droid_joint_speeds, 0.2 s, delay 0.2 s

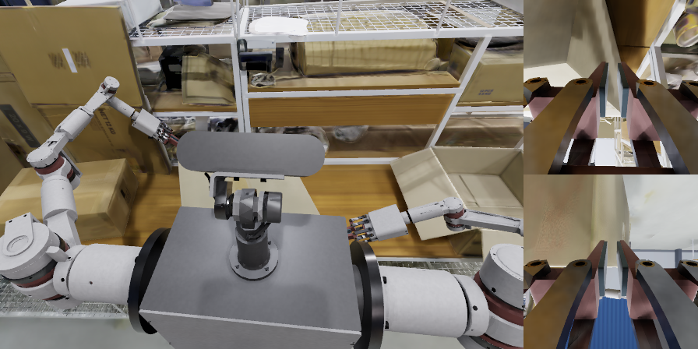R joints -17 21 -18 -115 149 39 79, 343 -200 260, -9 89 -45, -99 -11 -1, 10. L joints -1 51 -3 -40 -131 86 -98, 729 421 286, 9 -68 -73, 99 13 0, 9. Torso joints 631. Base. Head 0 47. Camera -130 -41 981, 71 10 -70, 10 -99 -3

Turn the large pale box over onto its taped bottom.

[-0.13, 0.06, 0.00, -0.01, 0.04, -0.09, -0.07, 1.00, 0.07, 0.06, 0.01, 0.12, -0.02, -0.01, 0.08, 1.00, 0.000, 0.000, 0.000, 0.00, 0.00, 0.00]
